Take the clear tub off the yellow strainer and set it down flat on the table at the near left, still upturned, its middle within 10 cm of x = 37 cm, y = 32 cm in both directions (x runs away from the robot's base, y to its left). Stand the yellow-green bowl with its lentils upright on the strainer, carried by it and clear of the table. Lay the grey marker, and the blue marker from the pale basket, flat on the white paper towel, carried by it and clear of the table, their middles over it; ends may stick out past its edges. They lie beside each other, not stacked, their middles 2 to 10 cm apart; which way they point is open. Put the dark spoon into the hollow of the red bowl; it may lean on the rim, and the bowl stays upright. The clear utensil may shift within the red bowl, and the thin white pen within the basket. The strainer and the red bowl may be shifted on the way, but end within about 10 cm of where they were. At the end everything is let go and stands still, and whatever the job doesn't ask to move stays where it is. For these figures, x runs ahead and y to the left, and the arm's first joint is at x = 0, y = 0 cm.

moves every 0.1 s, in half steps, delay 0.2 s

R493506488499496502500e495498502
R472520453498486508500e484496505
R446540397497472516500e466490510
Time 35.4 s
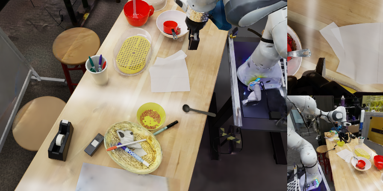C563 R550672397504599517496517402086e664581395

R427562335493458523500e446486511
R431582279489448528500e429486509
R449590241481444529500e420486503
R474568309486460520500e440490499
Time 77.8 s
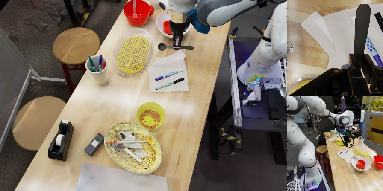C563 R537682397507600502484503401012e646579392

R467474553494492486490
R464474556494492486490
R462474559494492486490
R457472570495490484490
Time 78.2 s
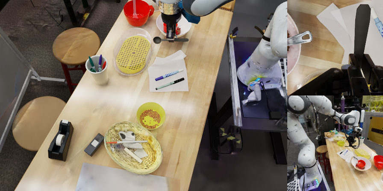C563 R532682407512599501485503401012e637578396

R465474554494492486490
R463476557494492486490
R459476560494492486490
R457474570494490486490
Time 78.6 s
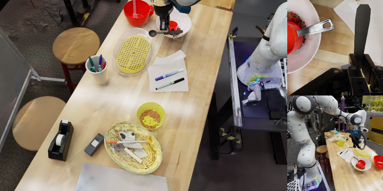C563 R527682418517599501487503401012e628579400

R464472556493492488490
R460474558493492488490
R458472562494492486490
R454472571495492484490
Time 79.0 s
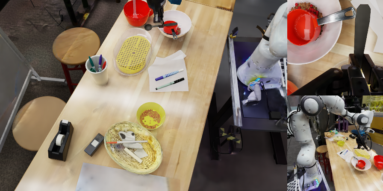C563 R522682428522598500488503401012e619581405

R462472555493492488490
R460474558493492488490
R458474562494492486490
R456472572492492485490
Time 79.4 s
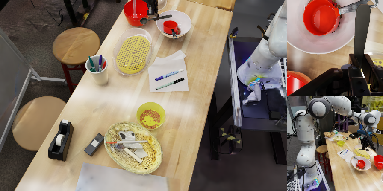C563 R517682439527596500489503401012e611585410

R461472557493494488490
R457474559493494488490
R456474563493492488490
R453470568492492485490
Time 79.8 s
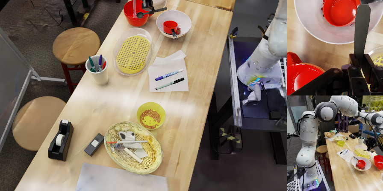C563 R512682449532595500491503401012e602590416

R459472556493492488490
R462474550492494489490
R466474541491494491490
R469470536493494492490
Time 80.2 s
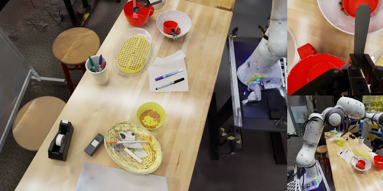C563 R508682460537593500492503400012e593598421

R472470529493494492490
R478470522494494495490
R480470517494494495490
R485470513494492495490
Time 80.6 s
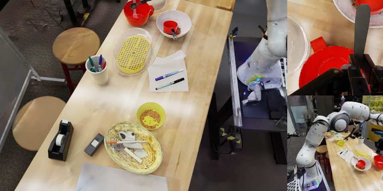C563 R504683466540592499492503400012e586605425

R487470509494492495490
R487470509493494496490
R489470508493494496490
R492470503495494497490
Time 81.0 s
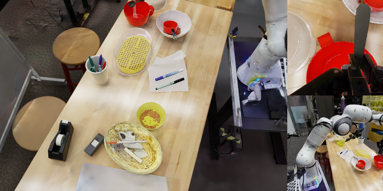C563 R502682470542591499493503400012e582611427

R495472497495494497490
R497472492495494497490
R501470489495494497490
R502470487495494497490
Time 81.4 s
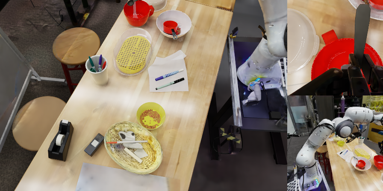C563 R500683472542591499493502400012e580614429

R502468487495494497490
R501472489496494498490
R500482491
R500494496
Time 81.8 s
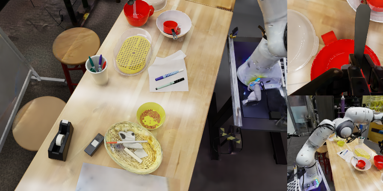C563 R501680471543590498494501400012e579615429

hold
R502506501
R502504501
hold
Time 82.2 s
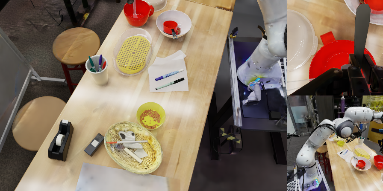C563 R500678471543590499496501400012e579616428

hold
hold
hold
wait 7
R499528511500492500490
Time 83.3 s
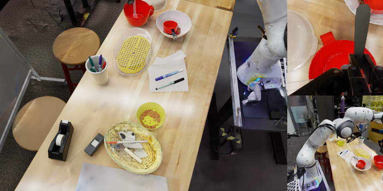C563 R501679471544590498496500400012e579616428

R498556521500484500490
R497562523500484500490
R499580524502484501490
R502584523503488499490
R504582520504488500490
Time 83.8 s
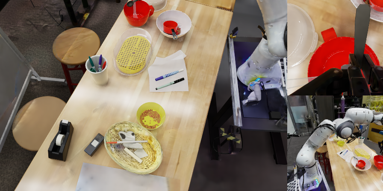C563 R500684472543590499500498400012e579616429

R505560516505490498490
R505552513505492498490
R503544513505492498490
R503542513505494498490
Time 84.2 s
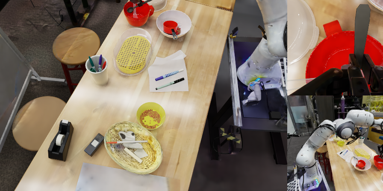C563 R500694473543590499503498400012e579617429

R503542513505494498490
R503538513505494498490
R502536514506494501490
R500534513506494501490
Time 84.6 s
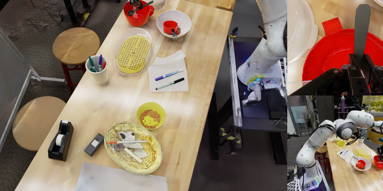C563 R500698473543590499504497400012e578617430

R503532513507496499490
R503530513505496498490
R503524513505496498490
R501520512507496499490
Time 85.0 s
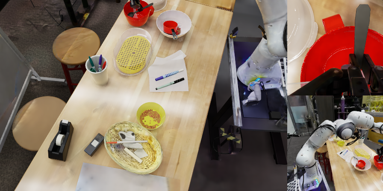C563 R500701473543590499504497400012e578617430

R501518512506496501490
R501516512506496501490
R501514512507496499490
R502512510507496499490
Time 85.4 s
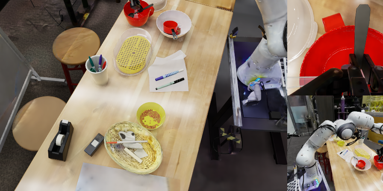C563 R500702473543590499504497400012e578618430

R501510507504496500490
R501508503
hold
hold
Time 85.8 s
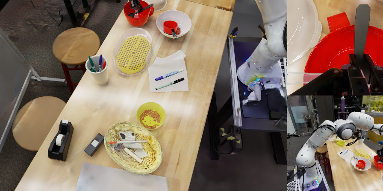C563 R500704475543590502506499400012e578618430

R499494497
R501494498
R501494498
R503496499
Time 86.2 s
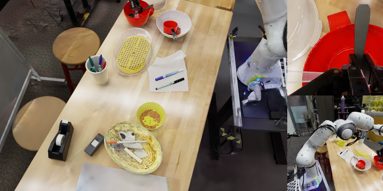C563 R500705475543590503506500400012e578618430

R503496499
hold
hold
R503500499501502498520
